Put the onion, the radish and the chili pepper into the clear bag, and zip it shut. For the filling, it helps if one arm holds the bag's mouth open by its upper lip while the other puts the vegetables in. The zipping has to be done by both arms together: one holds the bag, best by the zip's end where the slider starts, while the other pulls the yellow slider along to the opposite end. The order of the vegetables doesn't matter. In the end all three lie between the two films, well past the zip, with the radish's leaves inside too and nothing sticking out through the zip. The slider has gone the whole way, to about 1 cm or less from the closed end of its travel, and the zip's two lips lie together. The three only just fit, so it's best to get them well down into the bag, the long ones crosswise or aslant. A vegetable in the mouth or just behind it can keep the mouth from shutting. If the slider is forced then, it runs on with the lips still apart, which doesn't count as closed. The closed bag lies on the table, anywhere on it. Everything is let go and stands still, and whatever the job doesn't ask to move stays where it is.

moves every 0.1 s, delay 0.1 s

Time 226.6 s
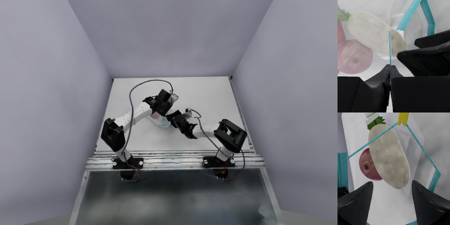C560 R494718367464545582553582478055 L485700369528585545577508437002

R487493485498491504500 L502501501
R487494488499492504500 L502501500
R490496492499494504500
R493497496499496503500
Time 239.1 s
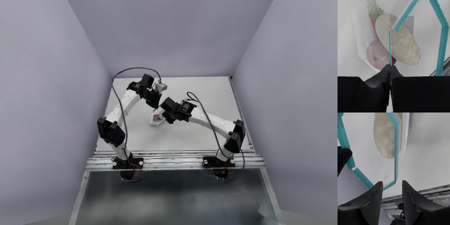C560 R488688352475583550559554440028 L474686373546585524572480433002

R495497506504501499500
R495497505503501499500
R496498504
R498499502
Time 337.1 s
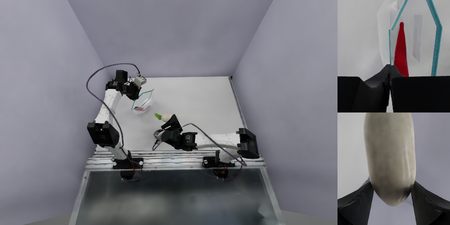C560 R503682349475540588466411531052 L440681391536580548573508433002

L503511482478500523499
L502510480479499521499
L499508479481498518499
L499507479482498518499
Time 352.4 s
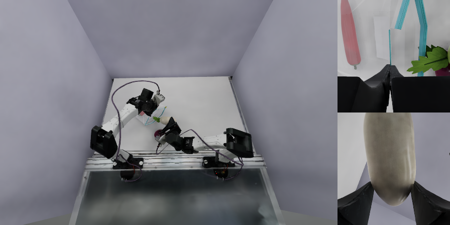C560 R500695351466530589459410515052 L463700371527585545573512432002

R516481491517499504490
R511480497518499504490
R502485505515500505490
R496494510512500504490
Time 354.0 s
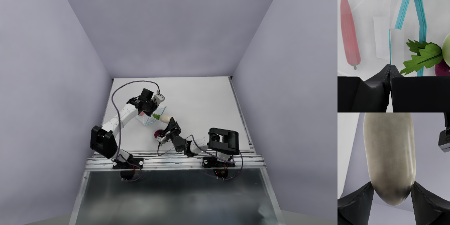C560 R500696354463509593465406495051 L463700370527585545573512432002

R499503502
R499503502
R499504502
R499504502
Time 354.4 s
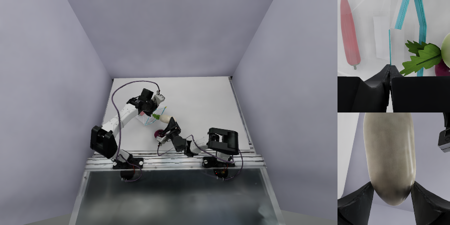C560 R500696354463509592466406495051 L463700370527585545573512432002

R500503501
hold
hold
hold
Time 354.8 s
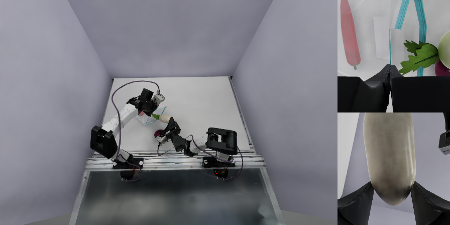C560 R499696354462508592465406494051 L463700370527585544573512432002

R502502500
R502502500
R502502500
R502502499
R501501499
R501501500
hold
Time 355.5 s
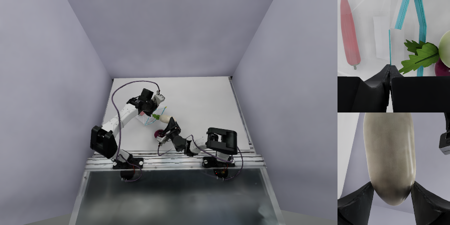C560 R500696354462509592465407494051 L463700370527585544573512432002

hold
R497498502495500494490
R493495505489500489490
R489492509485500487490
R484486512483500488490
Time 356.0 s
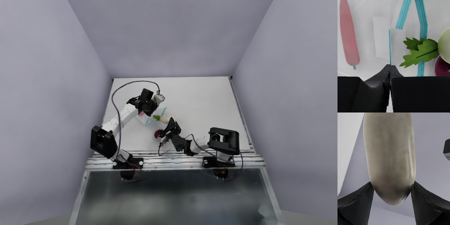C560 R499697355463515592458409498051 L463700370527585544573512432002

R484492512482499488490
R486501510481499486490
R485500509482499490490 L502500499
R484494508484500495490 L503500498
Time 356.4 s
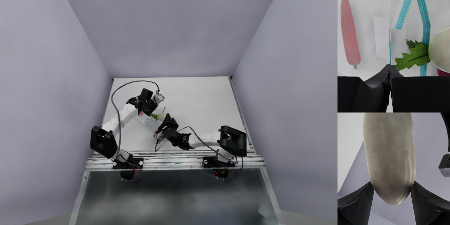C560 R494694359466533588447416511051 L462700371526585545573513433002

R482490508486501498490 L503500498
R480489509488501500490 L503500498
R479492510488502504490 L503500498
R480494511489503509490 L503500498
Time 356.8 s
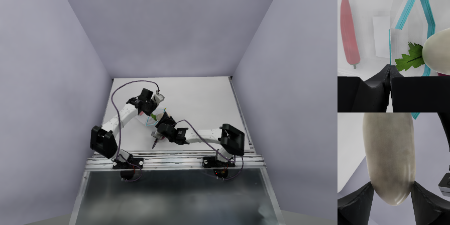C560 R490694361470548582438424521051 L462700371526585546573513433002

R483496510490504512490 L502500498
R485497509493505514490 L502500498
R488495508495505514490 L501500498
R490491508498505512490
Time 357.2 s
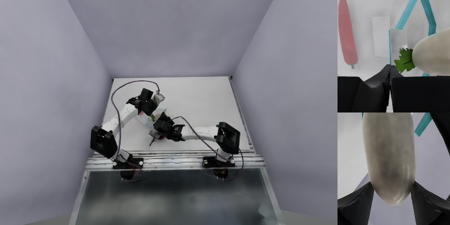C560 R487698363470556577440426530051 L462700371527585545573512433002

R490491508498504511490
R489493508499504511490
R488495508499504511490
R488496507499504511490
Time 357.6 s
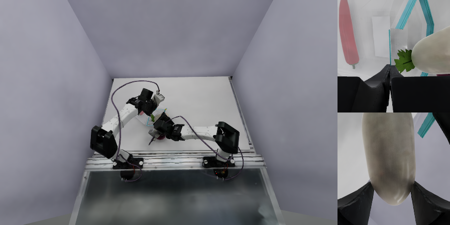C560 R488700363470557576443425534051 L462700371527585545573512433002

R487495507499503511490
R488491507500503511490
R488489506500502511490
R490489504500502508490 L497499504
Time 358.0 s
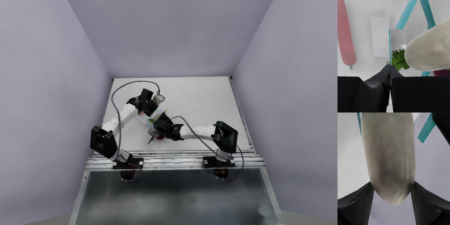C560 R487702364469557576446424536051 L463701370529586543572510431002

R492490503500501506490 L496499505502498502499
R493490503500501505490 L496499505502498502499
R493490503501502505490 L496499505502498502499
R494491503501502505490 L496499505502498501499
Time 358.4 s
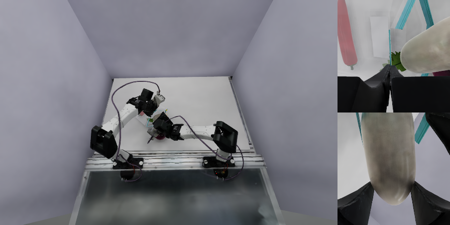C560 R486701364468556576449422536051 L463701369529586542572510431002

R496495502501501503490 L497499505
L498499504
L499499504
L500499503
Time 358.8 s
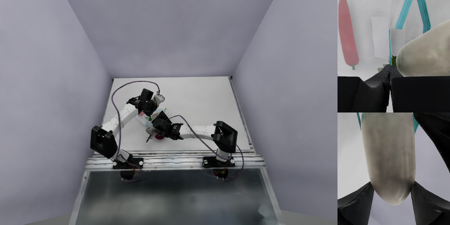C560 R484699365466555577452420536051 L463701370528586543572511432002

L500499503
L501499502
L501499502
hold
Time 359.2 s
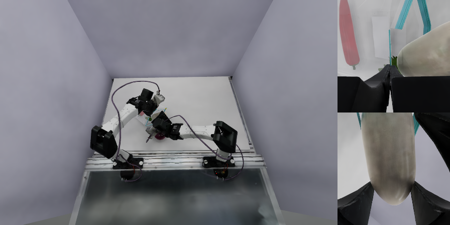C560 R484699365466555577452420536051 L463701370528586544573511432002

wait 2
R498506503499501501490
R494512506498502502490
R491518508497503503490
R489519509497504504490
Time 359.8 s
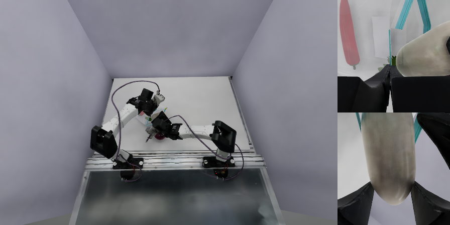C560 R483701366467555577452420537051 L463701370528585544573512432002

R487517509497503506490
R486515509497503507490
R485514509496502508490
R484515508496501509490
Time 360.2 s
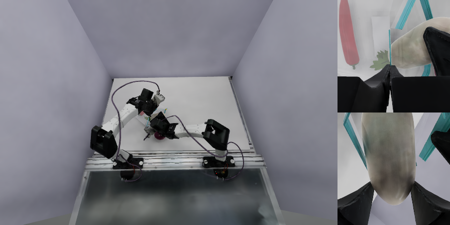C560 R481708369469556577456420541051 L463700370528585544573512432002

R484516507496500509490
R484516506496500508490
R486511504496499507490
R487509503496499506490
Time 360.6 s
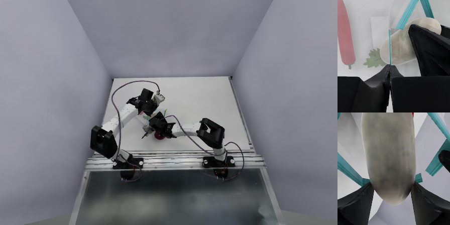C560 R478713371468556576461419544051 L463700370528585544573512432002

R488507502496499505490
R488508502497499505490
R491507501497498503490
R492508501497498503490
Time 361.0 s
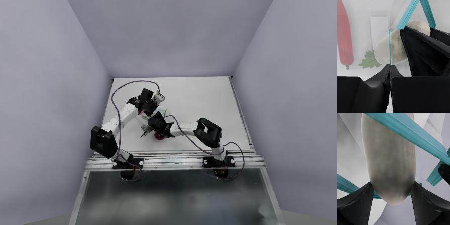C560 R475715373466556576465418545051 L463700370528585544573512432002

R492508501497498503490
R491509502496498503490
R491510501496499502490
R492508500496498502490
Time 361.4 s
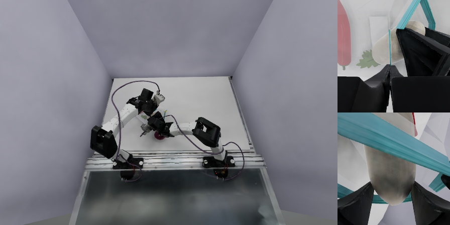C560 R474717374466556575467418546051 L463700370528585544573512432002

R494506498497498501490
R497505498497498501490
R497505497497498501490
R497505497497498500490
R497505497497498500490
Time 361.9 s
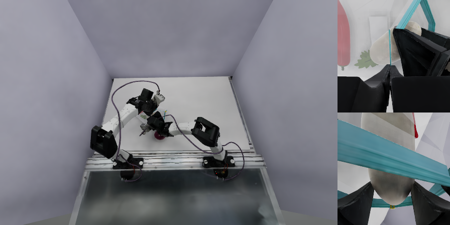C560 R473717374465556575468418546051 L463700370528585544573511432002

R497504497498498500490
R498504498
R499504498
R500503499
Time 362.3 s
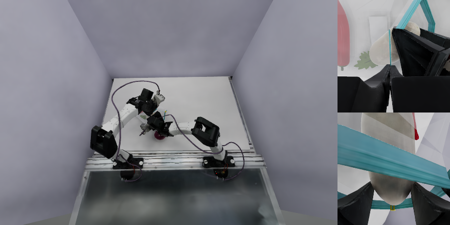C560 R473717374464557574468418547051 L463700370528585544573511432002

R500503499
R501503499
R501502499
R501502499
R501502499
R501502499
R501502499
R501502499
R501502499
R501502500499500499508
R500501500
R500501500499500499514
